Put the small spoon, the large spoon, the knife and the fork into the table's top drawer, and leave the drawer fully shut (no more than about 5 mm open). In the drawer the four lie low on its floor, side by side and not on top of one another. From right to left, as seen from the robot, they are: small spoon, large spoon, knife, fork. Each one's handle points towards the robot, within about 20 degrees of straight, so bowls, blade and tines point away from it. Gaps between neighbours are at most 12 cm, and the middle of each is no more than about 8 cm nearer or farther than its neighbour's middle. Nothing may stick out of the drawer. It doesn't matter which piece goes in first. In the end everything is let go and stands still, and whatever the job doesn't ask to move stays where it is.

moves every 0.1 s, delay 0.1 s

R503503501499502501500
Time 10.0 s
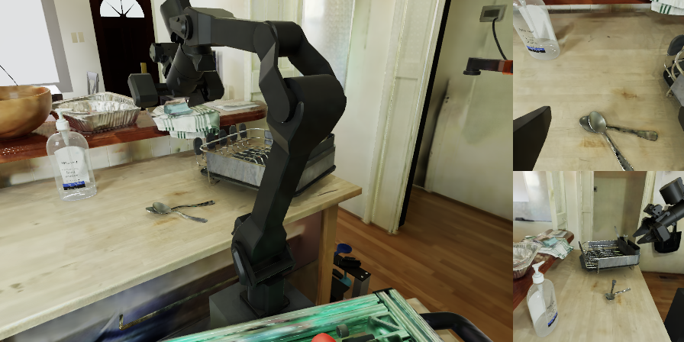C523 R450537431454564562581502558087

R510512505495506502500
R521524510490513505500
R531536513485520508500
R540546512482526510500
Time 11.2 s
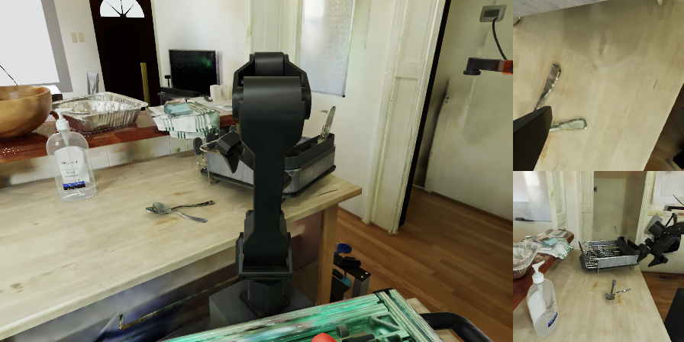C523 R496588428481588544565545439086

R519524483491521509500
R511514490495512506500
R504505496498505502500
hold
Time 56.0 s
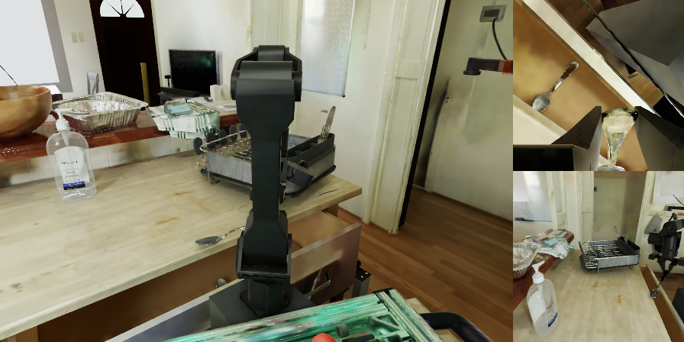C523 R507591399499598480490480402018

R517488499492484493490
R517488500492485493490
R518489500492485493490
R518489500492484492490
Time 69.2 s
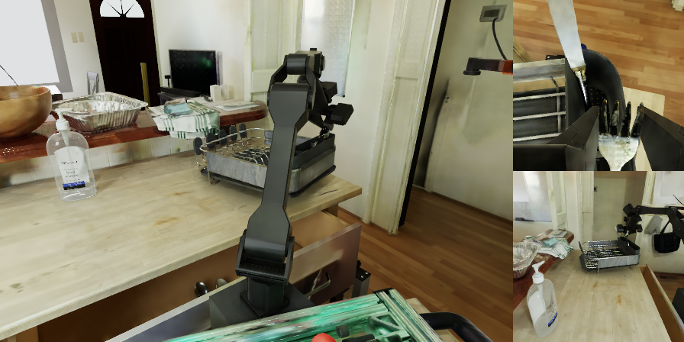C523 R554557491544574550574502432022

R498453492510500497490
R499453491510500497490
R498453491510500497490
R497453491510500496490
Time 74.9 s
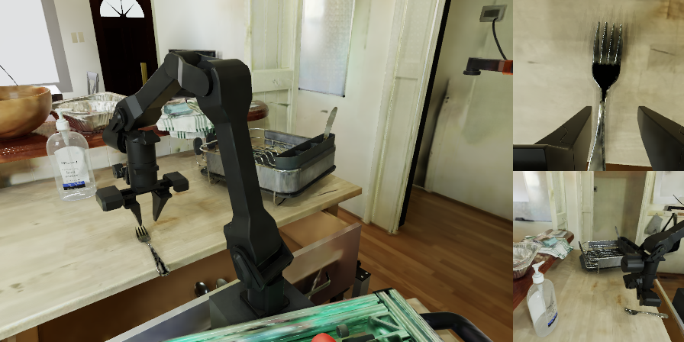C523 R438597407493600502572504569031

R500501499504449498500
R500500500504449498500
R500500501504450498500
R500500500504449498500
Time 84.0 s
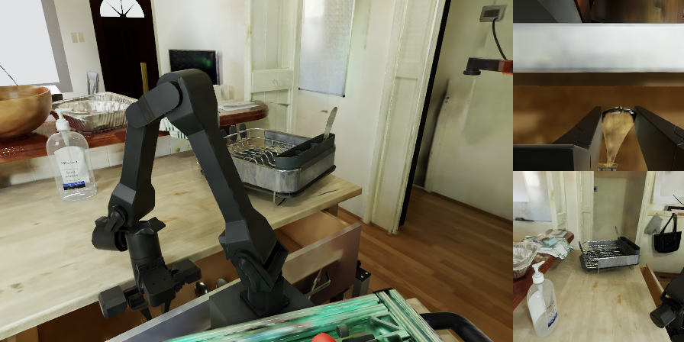C523 R451635370512598482419500442018

R500515500503500502490
R500515501503500502490
R500515501
R500510501501500501490
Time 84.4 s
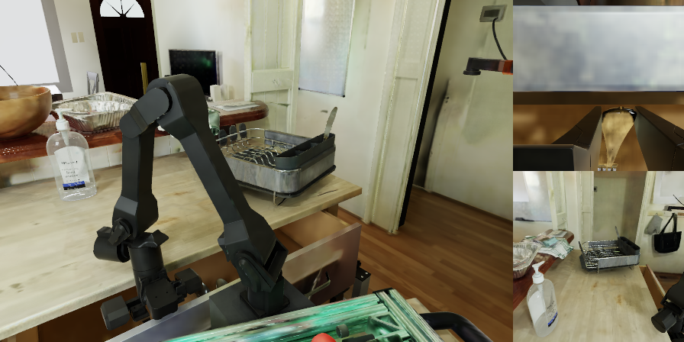C523 R451641370510598485419500442018

R499506501
R500505500
R500504500500500500519
R501501500500500500519
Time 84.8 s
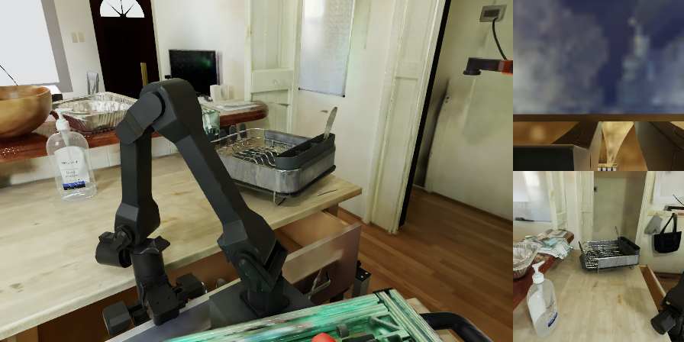C523 R451643370510599486419499442028

R500500500500500500518
hold
hold
hold
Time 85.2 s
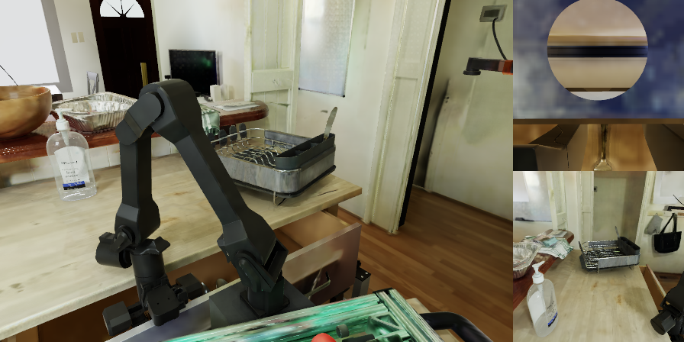C523 R451643370509599486419499442036

hold
R501484500
R501469500
R501461500
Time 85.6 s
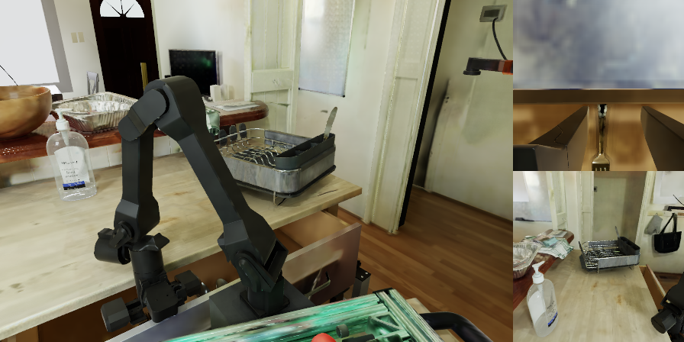C523 R450637370509599486419499442036

R500461501
R499460501
R500461502
R504461515503507502509
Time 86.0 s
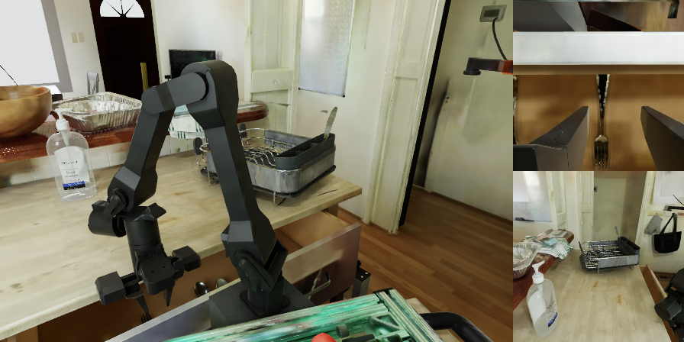C523 R450621371509599486418499442036

R507461529505513505509
R511462534506516506500
R510461534506516506500
R510461534505516506500
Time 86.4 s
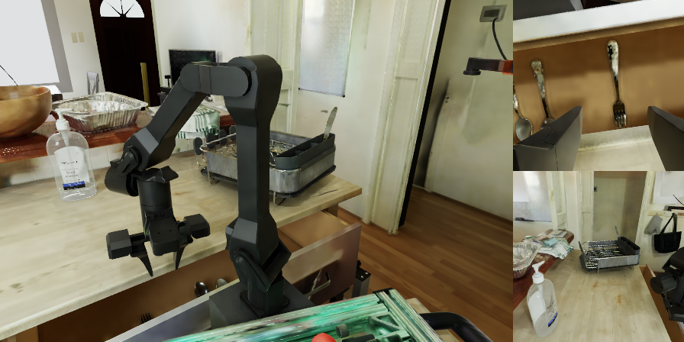C523 R454604385498600493408496462044

R510461534505516506500
R510461534506516506500
R510461533506515506500
R506476520501531504500
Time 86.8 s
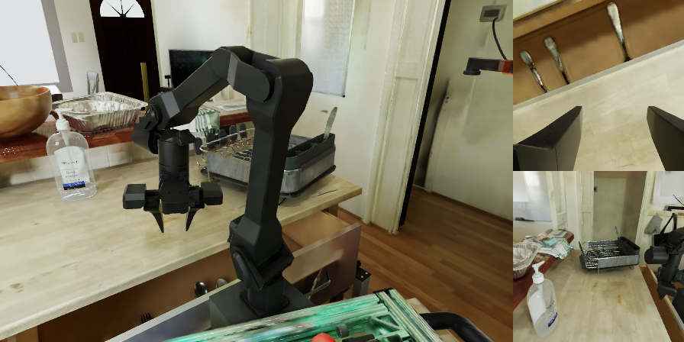C523 R457590397491600501402491480044

R502493506496547502500
R500501499493555502500
R500500500494555502500
R500500499494555502500
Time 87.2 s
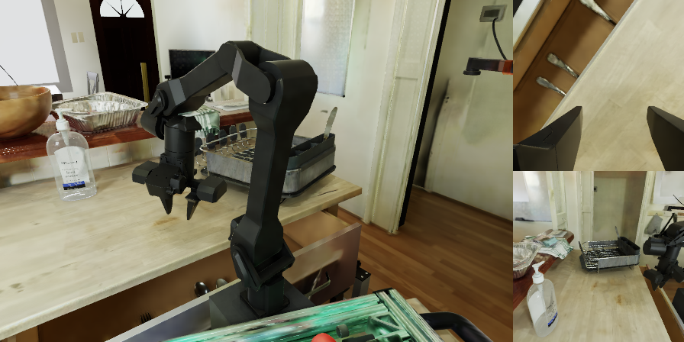C523 R458588399490599502413490548044

R501500499493555502500
R500500499493555502500
R500500500494555502500
R499500500496533501500
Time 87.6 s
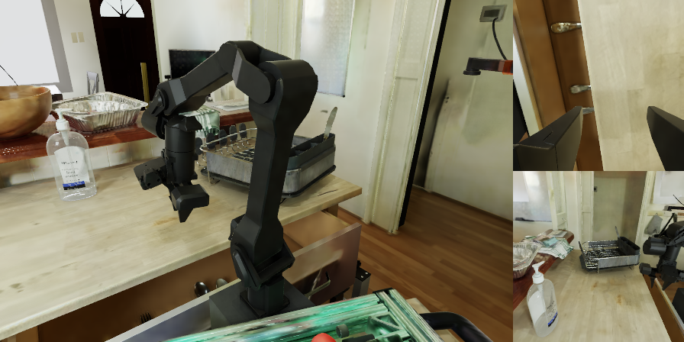C523 R458588399489599502472495596044

R500500500499511500500
hold
hold
hold
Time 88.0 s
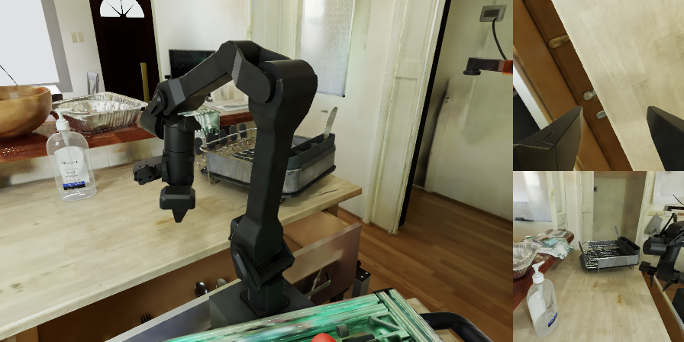C523 R458588399489599502482496598044

hold
R499499506500503501500
R497496524503510502500
R495492550508521505500
R498486576512531507500
R508482598515540509500
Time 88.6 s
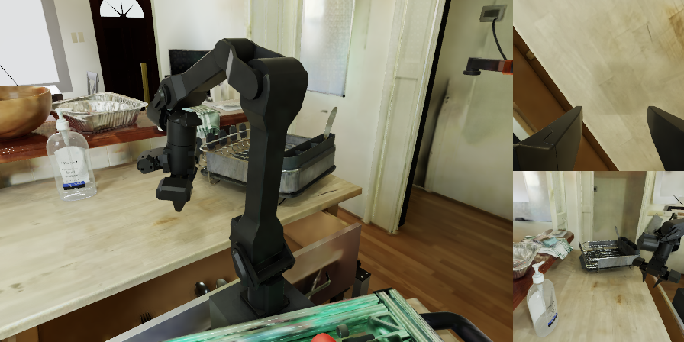C523 R457585417486598514507486599044

R523479615517546511500
R545477626520551512500
R570475628522555514500
R594473621524555514500
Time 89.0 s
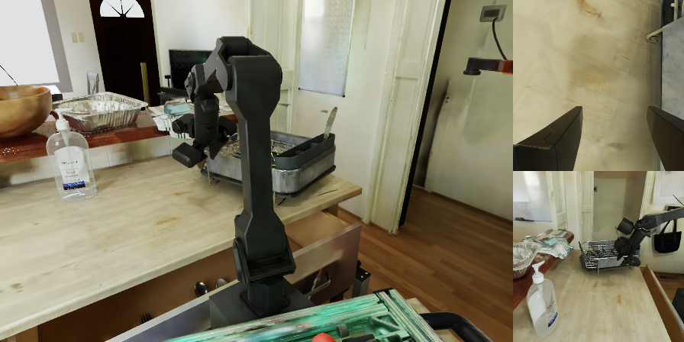C523 R473577466493587548571470564044

R613474608526554514500
R626475588527551513500
R630478566526546512500
R624481544524540510500
